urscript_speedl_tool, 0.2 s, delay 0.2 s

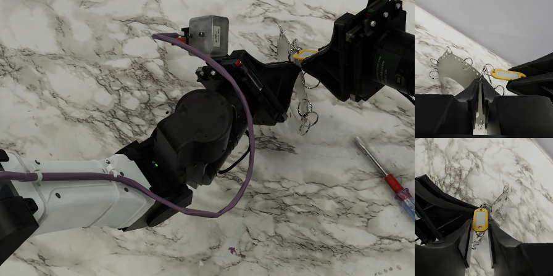R 136 572 345, -64 44 63, 74 16 65, 20. L 103 615 354, 52 4 85, 63 -69 -35, 2. Camera 755, 0 92 38, 100 0 0

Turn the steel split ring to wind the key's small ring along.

speedl(in_tool([0.003, -0.007, 0.003, 0.01, -0.01, 0.00]), a=5) # right
rq_move(255) # right
speedl(in_tool([0.003, 0.002, -0.001, 0.05, -0.26, 0.07]), a=5) # left
rq_move(255) # left
